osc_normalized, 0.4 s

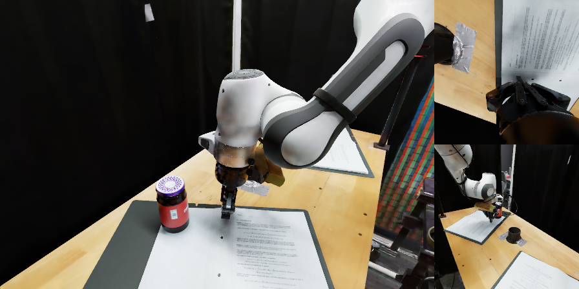R 606 330 39, 7 7 -100, -58 81 1, 0. Camera 358 661 474, 55 -67 -50, -77 -63 -1

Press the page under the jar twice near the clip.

[0.000, 0.000, -0.070, 0.003, 0.002, 0.000, 1.00]
